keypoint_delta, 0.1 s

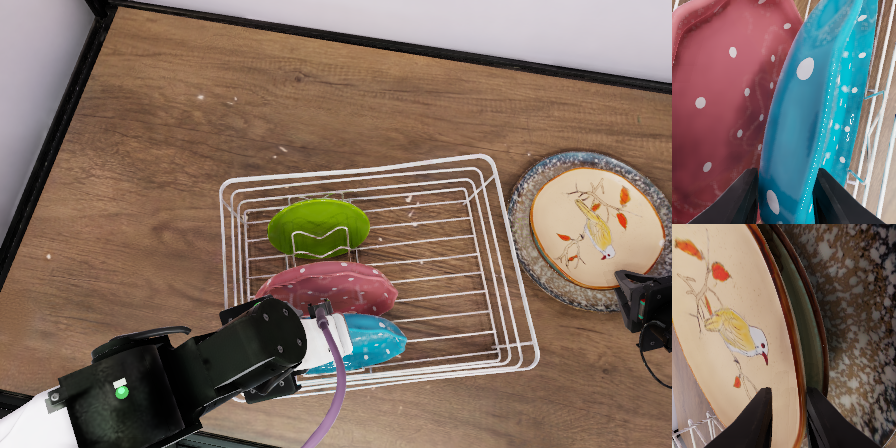R 424 703 140, -13 73 67, 17 68 -71, 17. L -45 588 60, 43 84 33, 32 20 -93, 27. Camera 758, 0 95 31, 100 0 0

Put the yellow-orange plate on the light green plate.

R503485479498496504500502498 L500496490491492536508501485
